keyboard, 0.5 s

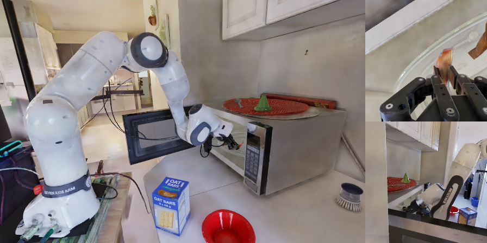R 273 386 833, 65 69 32, -4 -38 92, 20. Camera 491, -1 27 96, 100 4 0

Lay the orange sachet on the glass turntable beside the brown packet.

> z21
